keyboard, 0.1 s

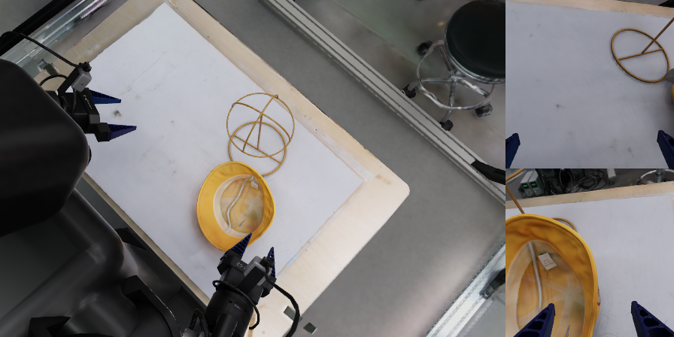R 26 1003 99, 37 44 82, 83 24 -50, 58. L -296 976 401, 79 56 25, 50 -35 -79, 103. Camera 1168, 1 96 26, 100 -1 0

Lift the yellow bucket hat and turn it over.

R> d1 f4 i2 j1 x16 L> d1 f2 s2 k2 e1 l1
